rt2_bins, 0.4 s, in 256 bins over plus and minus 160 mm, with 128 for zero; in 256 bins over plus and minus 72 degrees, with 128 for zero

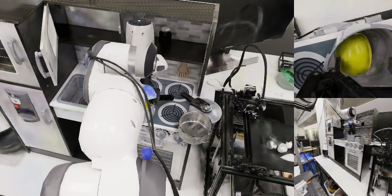R 680 80 578, -3 0 -100, 31 95 0, 75. Camera 51 -51 1294, 68 12 -73, 17 -99 0

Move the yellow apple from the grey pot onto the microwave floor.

0 128 128 128 128 129 128 39
